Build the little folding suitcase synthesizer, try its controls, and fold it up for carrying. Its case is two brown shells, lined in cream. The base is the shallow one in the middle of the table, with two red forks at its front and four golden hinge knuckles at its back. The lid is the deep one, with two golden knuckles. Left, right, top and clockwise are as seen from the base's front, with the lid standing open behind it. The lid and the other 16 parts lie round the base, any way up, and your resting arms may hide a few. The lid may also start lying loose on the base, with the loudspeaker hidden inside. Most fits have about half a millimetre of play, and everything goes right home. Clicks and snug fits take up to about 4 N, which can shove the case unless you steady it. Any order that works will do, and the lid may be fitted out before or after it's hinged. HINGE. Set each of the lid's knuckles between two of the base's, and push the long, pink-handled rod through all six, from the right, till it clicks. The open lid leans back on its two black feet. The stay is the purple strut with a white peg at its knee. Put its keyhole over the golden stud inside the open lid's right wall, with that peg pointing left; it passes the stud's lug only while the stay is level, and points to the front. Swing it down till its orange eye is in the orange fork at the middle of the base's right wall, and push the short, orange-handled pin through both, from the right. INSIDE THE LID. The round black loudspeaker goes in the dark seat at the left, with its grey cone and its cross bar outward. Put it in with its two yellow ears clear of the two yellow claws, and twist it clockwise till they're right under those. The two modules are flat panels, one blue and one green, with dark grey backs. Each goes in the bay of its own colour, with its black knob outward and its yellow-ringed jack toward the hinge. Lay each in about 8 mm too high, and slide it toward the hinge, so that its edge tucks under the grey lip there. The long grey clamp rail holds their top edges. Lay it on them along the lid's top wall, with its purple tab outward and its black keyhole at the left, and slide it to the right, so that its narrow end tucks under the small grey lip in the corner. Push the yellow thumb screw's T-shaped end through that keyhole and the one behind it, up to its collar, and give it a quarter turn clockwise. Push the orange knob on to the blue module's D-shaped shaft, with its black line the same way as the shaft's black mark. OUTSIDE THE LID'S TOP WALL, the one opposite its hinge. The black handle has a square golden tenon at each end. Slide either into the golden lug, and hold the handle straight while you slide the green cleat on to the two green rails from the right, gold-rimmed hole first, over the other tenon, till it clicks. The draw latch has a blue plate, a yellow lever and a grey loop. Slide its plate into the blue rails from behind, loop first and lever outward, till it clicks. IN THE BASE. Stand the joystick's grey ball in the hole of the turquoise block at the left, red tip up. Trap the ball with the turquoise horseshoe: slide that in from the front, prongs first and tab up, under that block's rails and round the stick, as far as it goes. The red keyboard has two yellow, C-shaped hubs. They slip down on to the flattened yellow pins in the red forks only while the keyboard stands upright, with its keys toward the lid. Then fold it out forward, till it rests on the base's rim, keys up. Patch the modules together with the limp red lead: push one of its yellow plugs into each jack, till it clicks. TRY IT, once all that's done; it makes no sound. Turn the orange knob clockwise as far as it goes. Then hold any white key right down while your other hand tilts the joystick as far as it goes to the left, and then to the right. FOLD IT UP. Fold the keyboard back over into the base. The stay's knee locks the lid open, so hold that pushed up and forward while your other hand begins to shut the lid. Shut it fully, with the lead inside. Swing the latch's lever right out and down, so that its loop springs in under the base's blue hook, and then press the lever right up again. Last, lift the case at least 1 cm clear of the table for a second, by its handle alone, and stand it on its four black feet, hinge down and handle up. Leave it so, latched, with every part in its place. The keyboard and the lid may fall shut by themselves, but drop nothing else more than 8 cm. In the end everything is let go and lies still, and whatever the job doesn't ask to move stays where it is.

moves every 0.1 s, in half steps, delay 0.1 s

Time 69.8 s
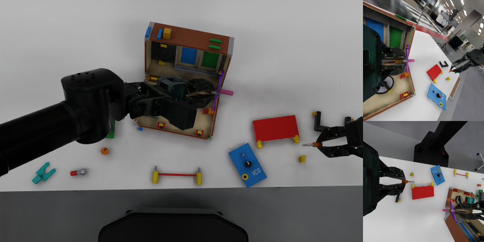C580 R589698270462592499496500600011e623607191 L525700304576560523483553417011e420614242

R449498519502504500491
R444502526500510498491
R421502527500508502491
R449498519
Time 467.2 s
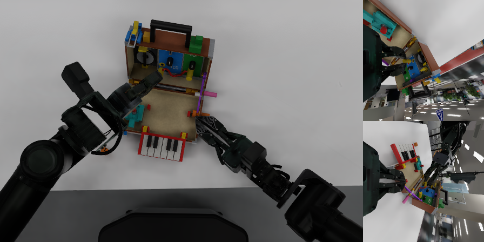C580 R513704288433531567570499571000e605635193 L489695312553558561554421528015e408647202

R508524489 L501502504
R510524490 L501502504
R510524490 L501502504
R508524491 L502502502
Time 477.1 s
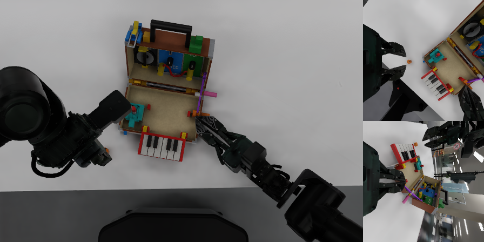C580 R513704288433531567571499571000e605635193 L451700267501600502567501426032e396608231

R508524489 L505530495e505490507
R508524489 L503522496e502480511
R510524490 L496514501
R508524489 L498514500
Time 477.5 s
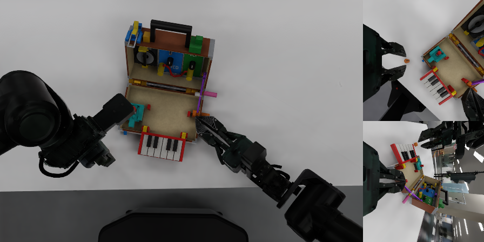C580 R513704288433531567571499571000e605635193 L452704266501600501567500426032e397608232

R508524489 L500516498
R508524489 L501518496
R508524489 L501518494e506488509
R508524489 L503512496e504482511
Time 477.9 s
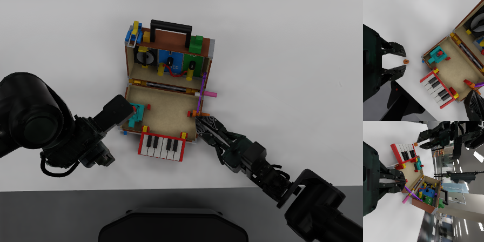C580 R513704288433531567571499571000e605635193 L452708266502600501568500426032e397608232

R508524489 L498502500500502502467
R508524489 L502500500500502502467
R508524489 L502500498500500500477
R508524489 L500500498500500500481
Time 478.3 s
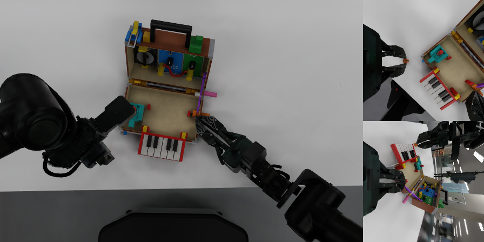C580 R513704288433531567571499571000e605635193 L452708266501600501567501426019e397606233

R508524489 L500502498500500500481
R508524489 L500502498500500500481
R508524489
R508524489
R508524489
R508524489
R508524489
R508524489
R508524489
R508524489
R508524489 L500468500
R508524489 L500436500
R508524489 L509422524511494496490
R508524489 L521426537518488489490
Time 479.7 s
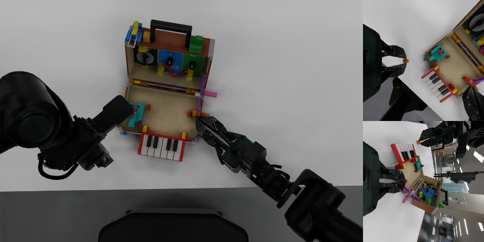C580 R513704288433531567571499571000e605635193 L453701265501600501568500427019e396603233

R508524489 L531452541522484484490
R508524489 L536472546526482483490
R508524489 L537484540526482483490
R508524489 L538486536524482482490
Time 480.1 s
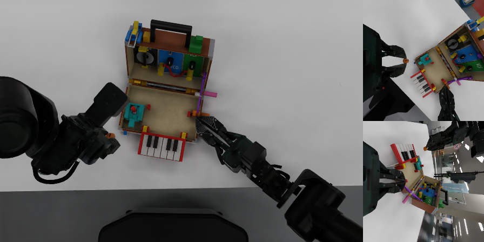C580 R513704288433531567571499571000e605635193 L460691275512597521578504437019e390602228

R508524489 L537486538524480482490
R508524489 L539486538526480483490
R508524489 L540486534526480483490
R508524489 L540488532524482482490
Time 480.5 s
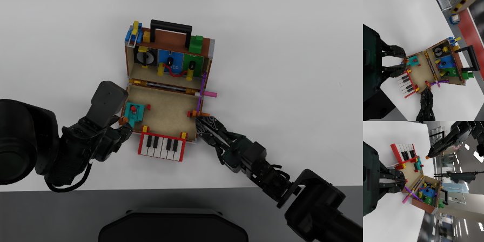C580 R513704288433531567571499571000e605635193 L468688284519589542587504451019e387606223

R508524489 L538488534524482482490
R508524489 L538488534524480482490
R508524489 L538490534522480482490
R508524489 L542490533522482480490
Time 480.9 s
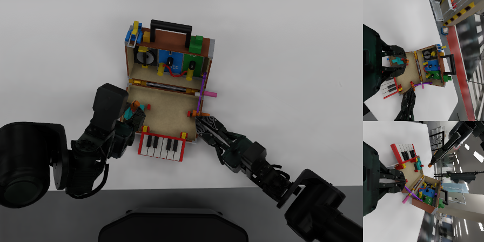C580 R513704288433531567571499571000e605635193 L476685293522576561594501465019e387612221

R508524489 L542488533524482480490
R508524489 L543492531524482482490
R508524489 L542494533522480482490
R508524489 L540496534522480482490
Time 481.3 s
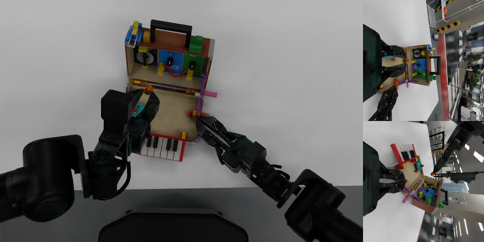C580 R513704288433531567571499571000e605635193 L483682300523562575597494476019e392620220

R508524489 L540496534522480482490
R508524489 L540496534522480484490
R508524489 L531504537516486489490
R508524489 L521510537509492494490
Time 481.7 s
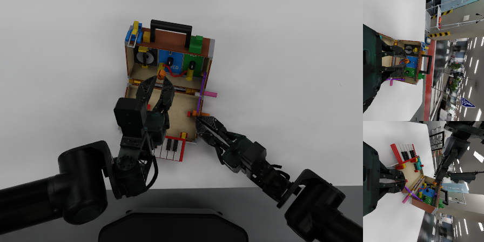C580 R513704288433531567571499571000e605635193 L491679308518545587598484488019e401630220

R508524489 L511508535507494495490
R508524489 L511502525505496497490e523518498
R508524489 L506504520
R508524489 L504506521
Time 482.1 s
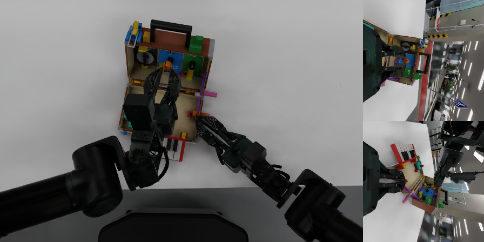C580 R513704288433531567571499571000e605635193 L494681313516541590598482491019e407634221

R508524489 L502504521
R508524489 L502502519
R508524489 L502500519
R508524489 L502500519
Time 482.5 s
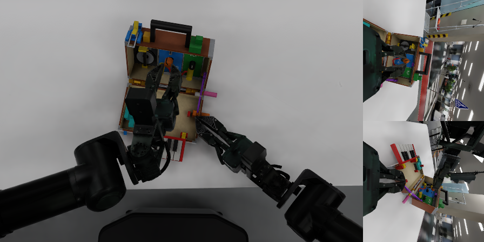C580 R513704288433531567571499571000e605635193 L494682316516541590598482491019e409635221

R508524489 L502500519
R508524489 L502498513
R508524489 L500498508
R508524489 L501498504
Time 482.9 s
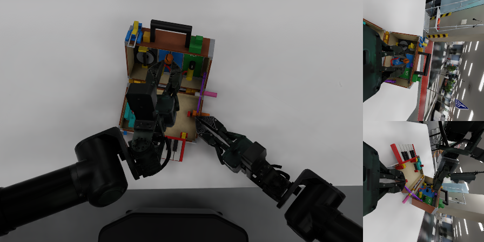C580 R513704288433531567571499571000e605635193 L494683318516541590598482491019e410635222

R508524489 L501496504
R508524489 L501496504
R508524489 L501496504
R508524489 L502498502
R508524489
R508524489
R508524489 L501502504500500498490
R508524489 L501504506499498494490
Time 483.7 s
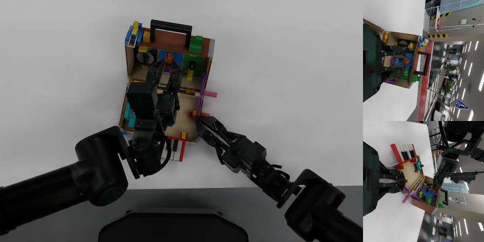C580 R513704288433531567571499571000e605635193 L494683319516541590598482491019e410635222

R508524489 L499504504
R508524489 L500506500
R508524489 L500504498
R508524489
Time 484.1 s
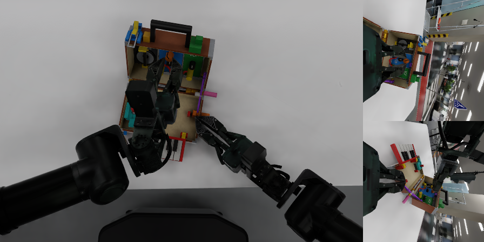C580 R513704288433531567571499571000e605635193 L495683320516541590598480492019e411636222

R508524489
R508524489
R508524489
R508524489
R508524489
R508524489
R508524489 L500502500
R508524489 L499504504
R508524489 L501504506
R508524489 L501504506
R508524489 L501502506
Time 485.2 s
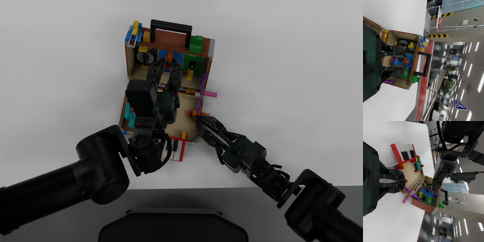C580 R513704288433531567571499571000e605635193 L495684320516541590597479492019e411636222

R508524489 L501502506
R508524489 L499502504
R510524490 L499502504
R510524490 L501504506
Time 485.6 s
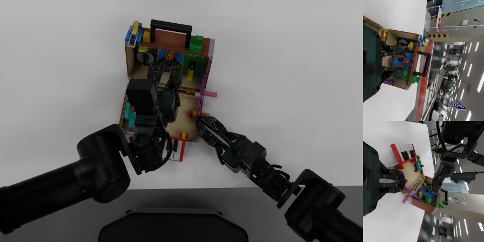C580 R513704288433531567571499571000e605635193 L495684321516541590597479492019e412636222

R508524489 L501504506
R508524489 L499502506
R508524489 L499502504
R508524489 L499502504
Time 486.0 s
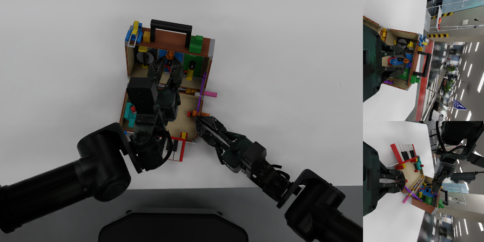C580 R513704288433531567571499571000e605635193 L495684322516541590597479492019e412636223

R510524490 L499502506
R508524489 L499504506
R508524489 L499504506
R510524490 L499502504
